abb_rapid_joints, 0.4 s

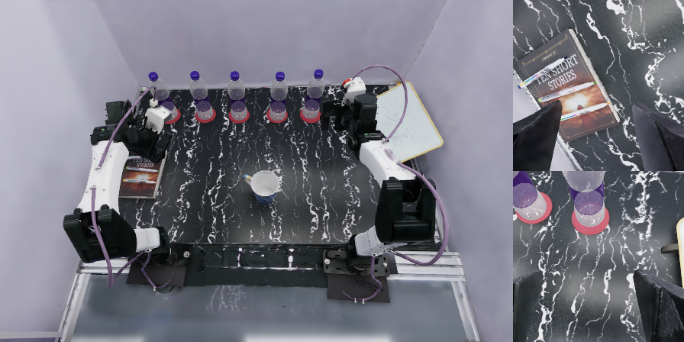R joints 5 84 55 6 -9 -2, 444 -244 197, 89 23 -38, 24 -97 -1, 90. L joints 12 71 66 -51 14 38, 290 343 187, 58 -14 -80, -46 -87 -18, 68. Camera -214 -38 958, 49 5 -87, 6 -100 -3
T_ROB_R: MoveAbsJ [4.7,84.4,55.1,5.9,-9.1,-1.6], vmax, fine, tool0;
T_ROB_R: g_MoveTo 89.8;
T_ROB_L: MoveAbsJ [11.8,71.3,65.7,-51.4,14.5,37.8], vmax, fine, tool0;
T_ROB_L: g_MoveTo 68.5;

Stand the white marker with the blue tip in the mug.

T_ROB_R: MoveAbsJ [3.6,71.0,52.3,-14.1,-4.4,0.1], vmax, fine, tool0;
T_ROB_R: g_MoveTo 90.8;
T_ROB_L: MoveAbsJ [13.4,80.3,73.1,-59.1,17.3,54.5], vmax, fine, tool0;
T_ROB_L: g_MoveTo 60.7;
